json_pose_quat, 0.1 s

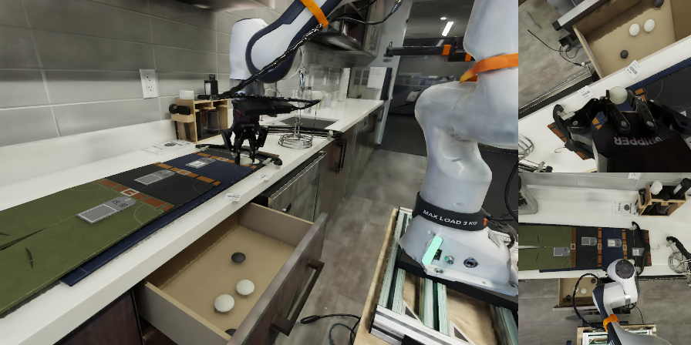R 487 97 286, 1 -1 -100, 42 91 0, 43. Camera 80 649 523, 50 -78 -37, -83 -55 3
{"arm": {"position": [0.487, 0.097, 0.286], "rotation": [0.008, 0.216, 0.976, -0.002], "gripper": 0.043}}

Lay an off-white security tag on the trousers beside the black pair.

{"arm": {"position": [0.528, 0.072, 0.286], "rotation": [-0.002, 0.131, 0.991, -0.002], "gripper": 0.030}}
